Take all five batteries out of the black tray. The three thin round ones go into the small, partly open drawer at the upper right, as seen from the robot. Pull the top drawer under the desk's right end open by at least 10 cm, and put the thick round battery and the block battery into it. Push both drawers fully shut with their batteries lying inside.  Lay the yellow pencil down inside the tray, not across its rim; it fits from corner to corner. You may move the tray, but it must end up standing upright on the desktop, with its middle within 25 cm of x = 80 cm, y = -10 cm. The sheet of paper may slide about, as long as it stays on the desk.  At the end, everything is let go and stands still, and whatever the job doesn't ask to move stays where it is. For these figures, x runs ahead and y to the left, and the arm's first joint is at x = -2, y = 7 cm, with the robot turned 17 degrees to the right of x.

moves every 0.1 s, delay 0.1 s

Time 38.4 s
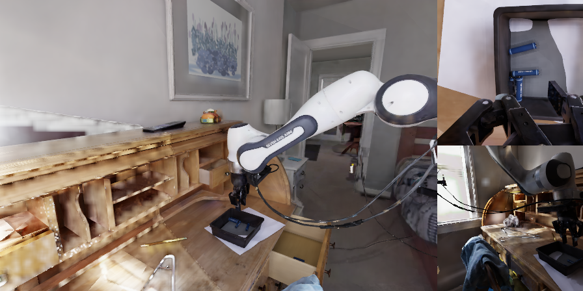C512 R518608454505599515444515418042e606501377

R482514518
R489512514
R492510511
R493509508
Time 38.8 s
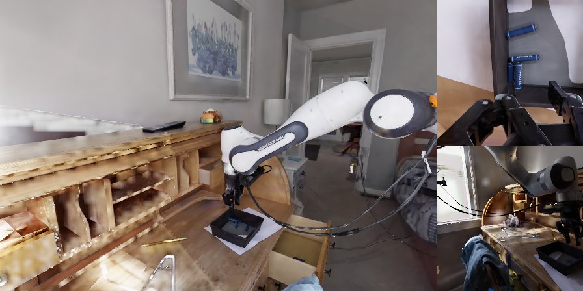C512 R513609457505599516444516419042e602508379

R493510507
R493509506
R494506505
R496502504
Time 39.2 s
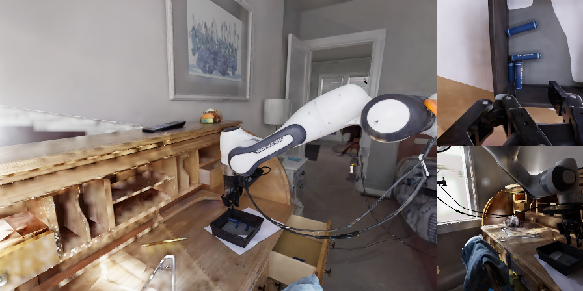C512 R512611458505599516443516419042e601510379

R498499502
R499497501
R501497499
R501498499
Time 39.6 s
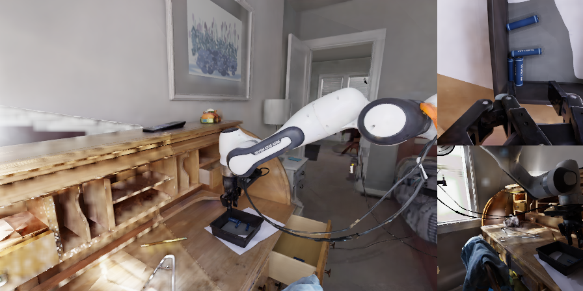C512 R511612459505599516443516420042e600512380

R502499498
R502499498
R502499498
R502499498
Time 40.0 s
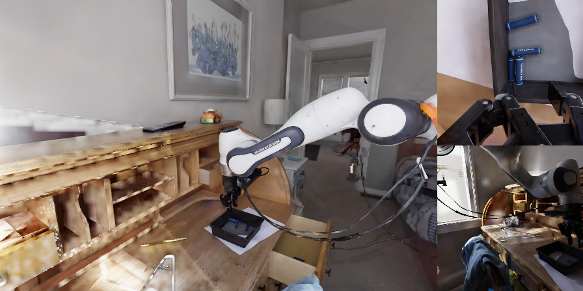C512 R511612459505599516443516419042e600512380

R502499498
R502499498
R502513499500498500500
R502526500500497500500
R501536503
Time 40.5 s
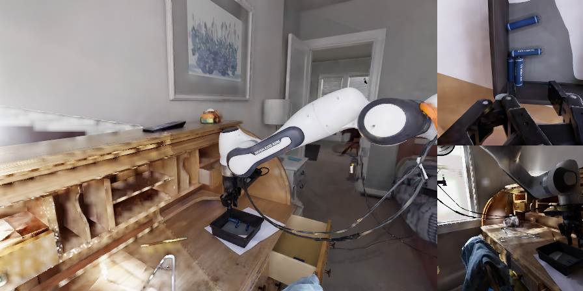C512 R512613459505599516444516418042e600513380

R498543508
R496540510
R494534510
R493527510502499502500
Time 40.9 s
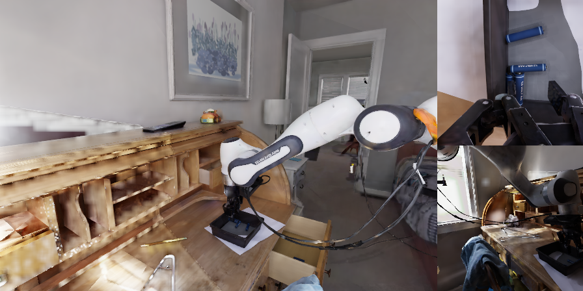C512 R514623459507599514446515417042e599516381

R492522510502499503500
R491515510502500503500
R492511509502500503500
R491507509502500503500
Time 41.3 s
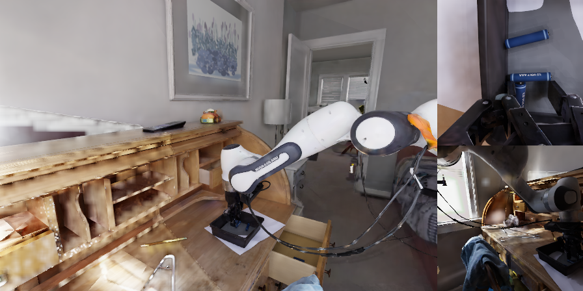C512 R514629459507599514446515417042e599519382

R491506508502500503500
R491505508502500503500
R491505508502500503500
R491506508502500503480
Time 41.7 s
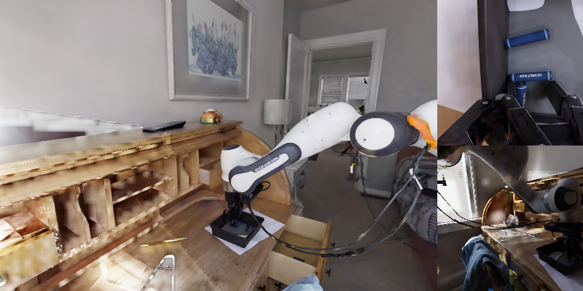C512 R514629459507599514446515417042e599520382

R491507508502500503480
R493508506502500502483
R495509504501500501493
R497507503
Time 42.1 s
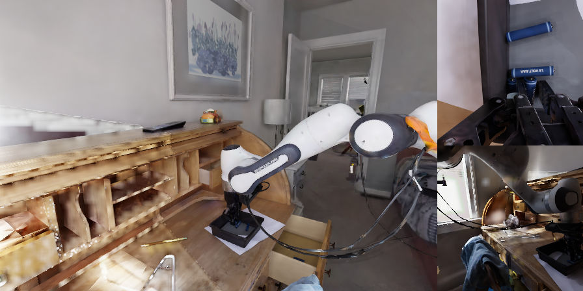C512 R513630460505599515446515417022e598521383

R497505503
R498505502501500501478
R498505502501500501478
R499504501501500500481
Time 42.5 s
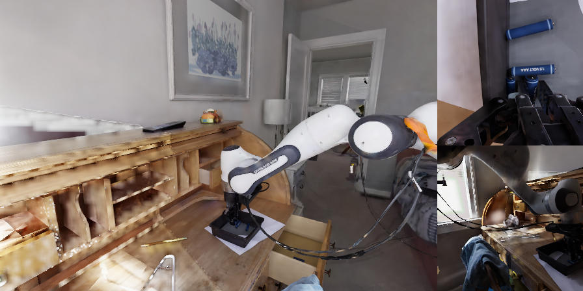C512 R513630461505599515446515417016e598522383

R500504501501500500486
R500504501501500500486
R500504501500500500486
R500504501
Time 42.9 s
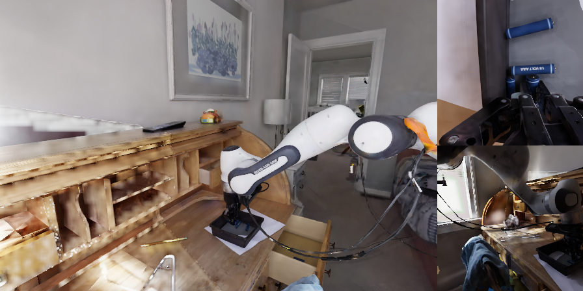C512 R512630461505599516446516417014e598521383

R500504501
R500504501
R500504501
R500504501
R500504501
R500504501
R500504501
R500504501
R500504501
R500504501
R500491497
R500477492
R499458489
R499439485
R505427485
R514424484
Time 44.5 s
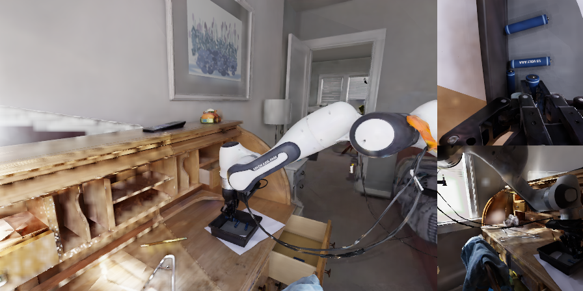C512 R510623461503598518446517417014e598519382

R539443483495501499490
R561464483493501499490
R587484483491500500490
R601493483490500501490
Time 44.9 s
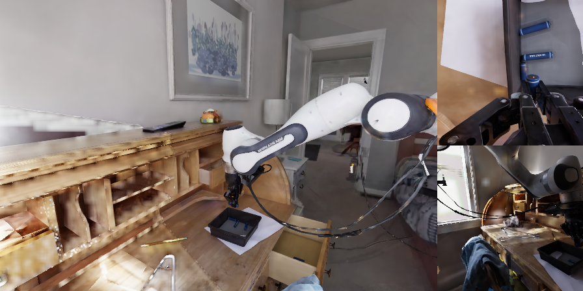C512 R519609463504598517446517418014e605506380

R607495481491500503490
R607492477491499503490
R604490473492499503490
R601488471492499503490
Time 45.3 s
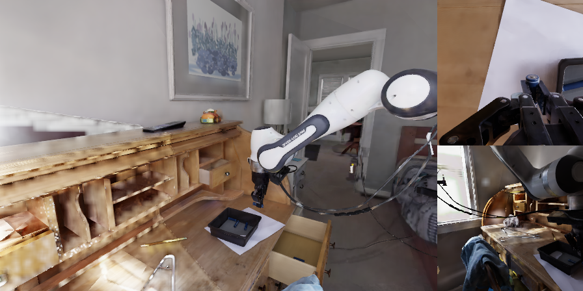C512 R545612466503599511445511417014e617495380

R598491471493499503490
R596494473493499504490
R584512474494499504490
R572529476494499503490
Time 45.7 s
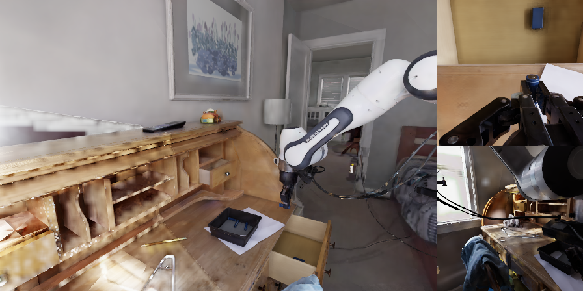C512 R574614465501600505446505416014e629487379

R546549477496499503490
R524563479497499502490
R506572483498500502490
R497576487
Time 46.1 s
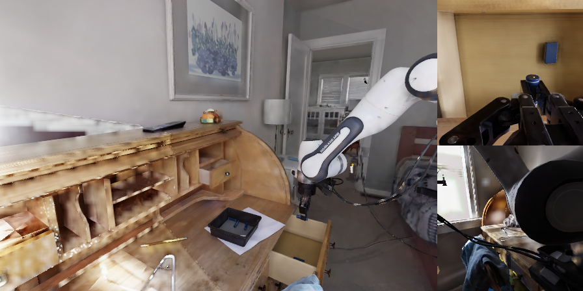C512 R590629462499600502446501416014e634489382

R496576492
R496574497
R496560501
R496548504
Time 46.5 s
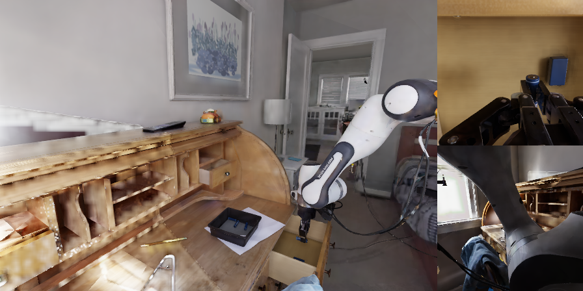C512 R590653458498600501447500415014e630502392

R496534505
R496523505
R497512503
R497504502
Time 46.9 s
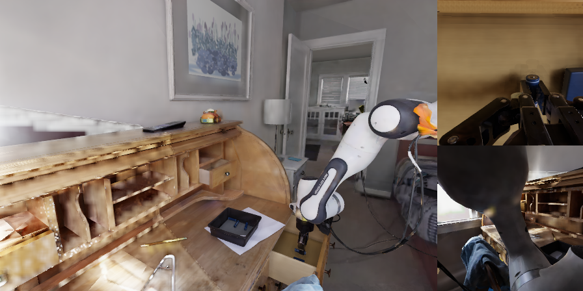C512 R589668459498600501447500415014e627512397

R498497501
R498494500
R499492499
R500493498
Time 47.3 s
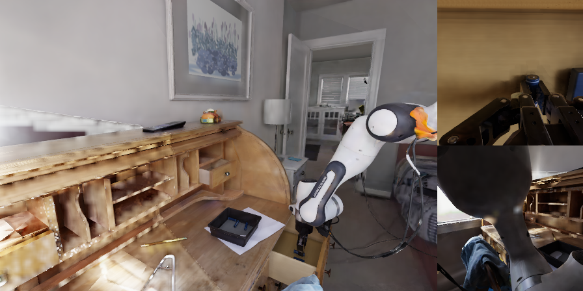C512 R589669460498600501447500415014e627514398

R500493498500502500517
R500493498500502500517
R500493498500501500517
R500493498500501500508
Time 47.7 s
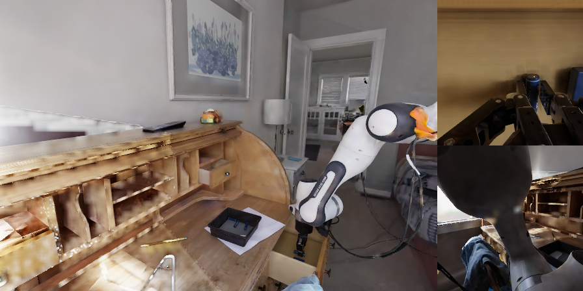C512 R589669460498600501447500415026e627514398

R500494497
R500495496
R501497495
R501498495
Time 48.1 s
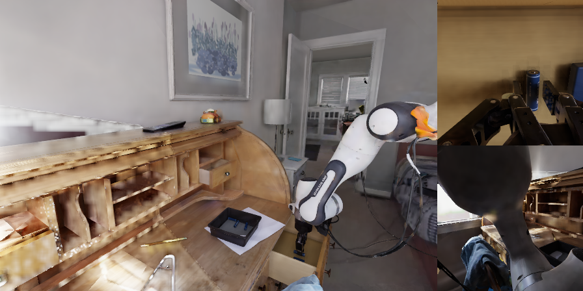C512 R588667460498600502446501416030e627513397

R501499496
R501500497
hold
hold
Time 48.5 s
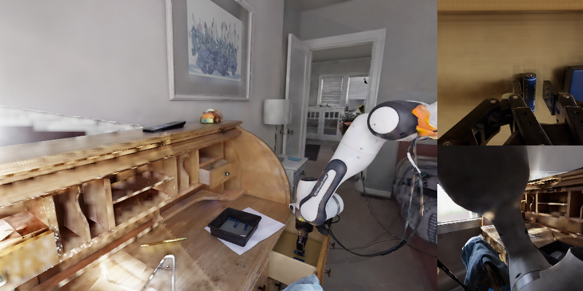C512 R589667459499600501446500416030e627513397

hold
hold
R499486501
R499473501
R500447500
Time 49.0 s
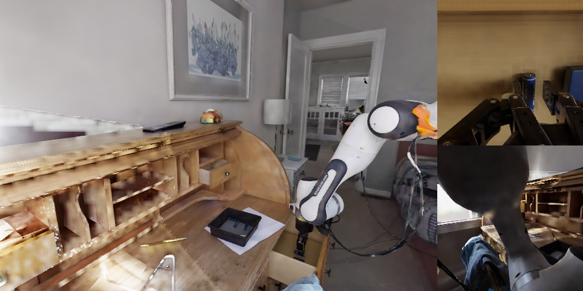C512 R589666460498600502446501416030e627511396

R502426498
R505412494
R507406490
R515422473498502501500
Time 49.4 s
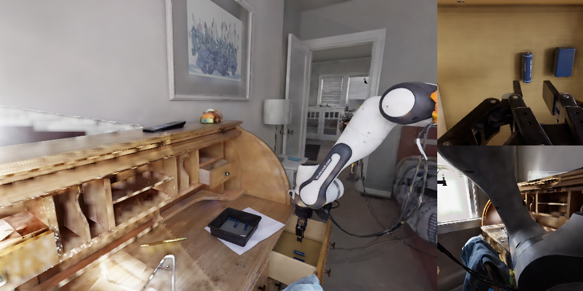C512 R588647462498600503446502416030e630500390

R522441458499504502500
R534469436500506503488
R543488421501508504488
R547498415504509505483
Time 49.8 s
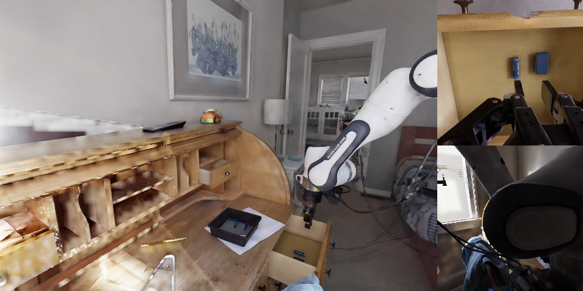C512 R593630452498600504443502418023e635484378

R548500414505510506492
R543506422505510505485
R538511431505509505492
R524531453504507504492
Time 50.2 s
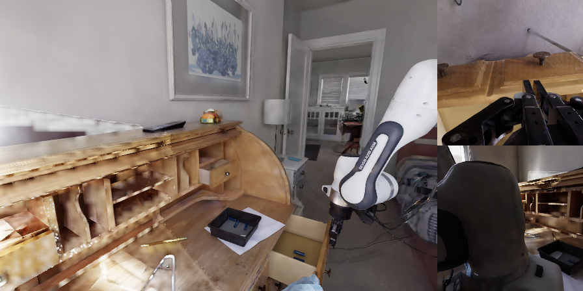C512 R608633424494600508436502424002e639477369

R512550471503505503500
R501566490502503502500
R494579502
R487571512
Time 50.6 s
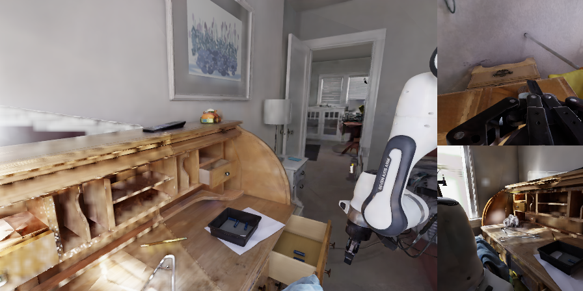C512 R611643414491599510434502425000e637480372

R481560521
R476539528
R474522532502502499500
R469511535504502501500
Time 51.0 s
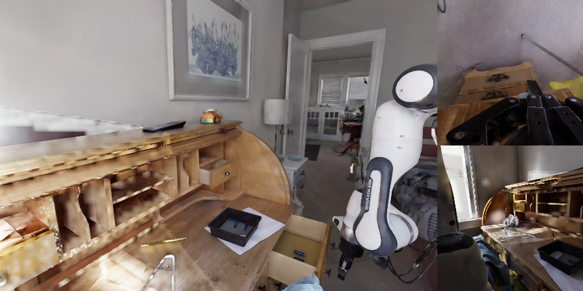C512 R606657415491599509433500425000e630492385

R466507535505502502500
R456507539506501505500
R443508548509501507500
R433508554510501509500
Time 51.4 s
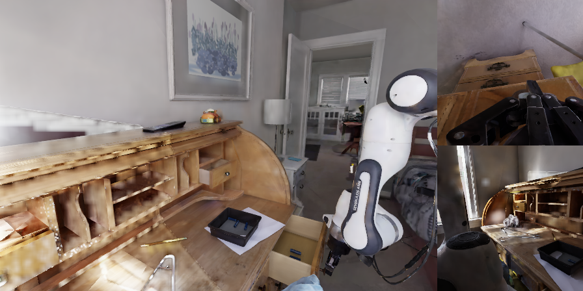C512 R597658421488599512433501426000e626495385

R427507558512502511500
R430507556512502511500
R435508553511502510500
R448509544508502507500
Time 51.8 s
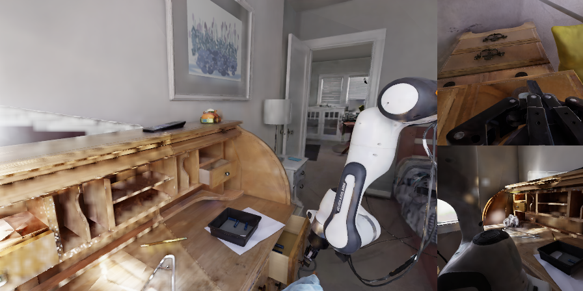C512 R578657434479596521433502425000e621501387

R459509537506502505500
R467509533504502503500
R471509530503502502500
R476509526
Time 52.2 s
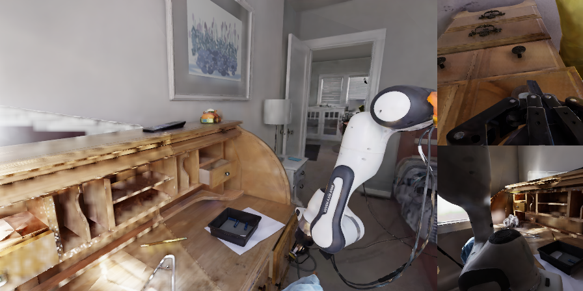C512 R569657439476594524433502426000e618504388

R481509523
R487509520
R491509517
R494509515
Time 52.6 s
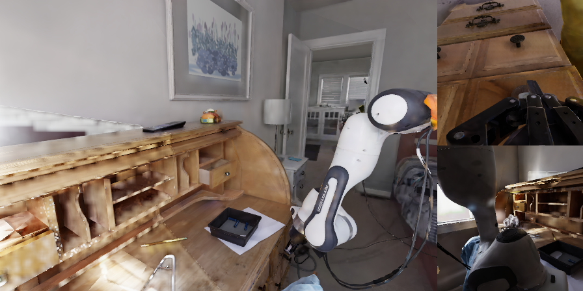C512 R565658442475593525433502426000e616506388

R496509514
R496509514
R496509514
R495508513
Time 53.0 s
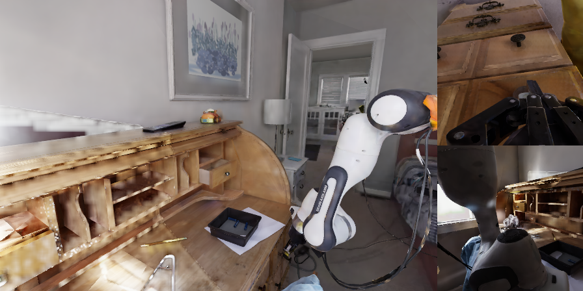C512 R565658443475594525432502426000e616507389

R495505510
R497503507
R497500504
R496497503
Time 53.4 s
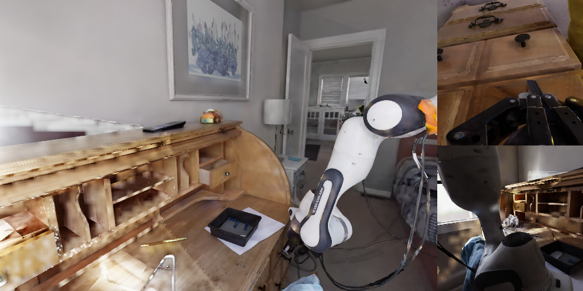C512 R565661445476594526431502428000e615509389

R495495502
R495495502
R495495502
R495495502
R495495502
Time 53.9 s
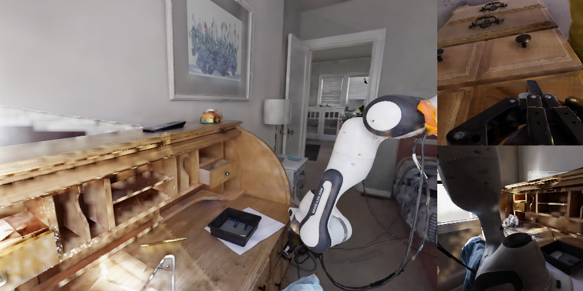C512 R565661445477594525431503427000e615509389

R495495502
R495495502
R503483496
R510472490
R523449480
R536427469
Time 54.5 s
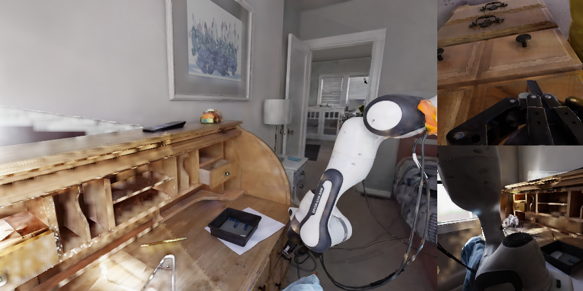C512 R565660445476594526432503427000e616507388

R540406467499498500500
R543395465498496499500
R533396472496494498514
R524402479496493497500
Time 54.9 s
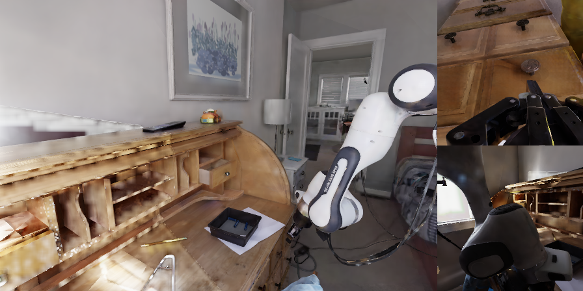C512 R568633444472592527432501427003e626489379

R500424495496493496519
R479446508497492496510
R457470519497492496531
R441487529496492497523
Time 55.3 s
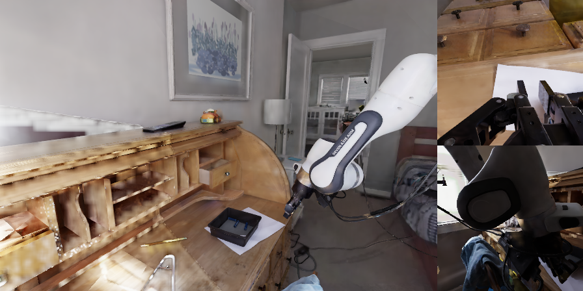C512 R563611448471592525436501423022e635478369

R434502537495493498535
R431512545495494498526
R432523550495495498521
R432529552496495498512
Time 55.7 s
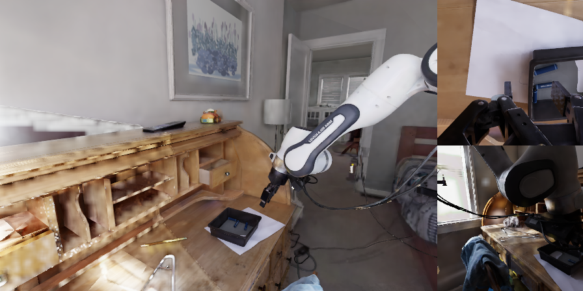C512 R541605458469593520443498418053e628484374

R442530547497496498500
R451529542497497497500
R471523530498498497500
R487517521499499497500
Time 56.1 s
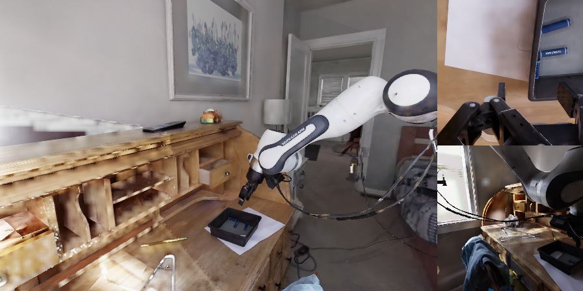C512 R522610469467593516447495415061e619499385

R500512512500500497500
R508509506500500496500
R511507502500500495500
R512506500499500495500
